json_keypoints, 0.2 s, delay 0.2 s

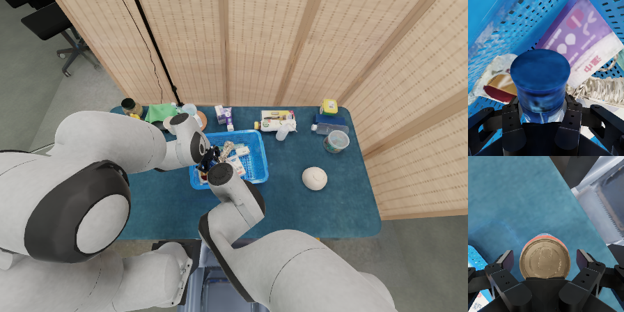R 228 -23 117, -11 -19 -98, -88 48 1, 85. L 412 109 55, -16 -28 -95, 86 -51 0, 49. Camera 134 -1 871, 38 2 -92, 6 -100 1
{"right": {"points": [241.3, -0.3, 234.5, 274.0, -48.2, 117.1, 182.1, 1.6, 117.8]}, "left": {"points": [432.2, 142.2, 168.5, 442.1, 91.1, 55.0, 382.8, 126.7, 54.8]}}

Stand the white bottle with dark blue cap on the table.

{"right": {"points": [241.1, -0.2, 234.5, 274.2, -48.3, 117.2, 181.9, 1.7, 117.7]}, "left": {"points": [429.0, 140.6, 173.3, 419.3, 100.0, 60.1, 397.4, 113.4, 60.1]}}
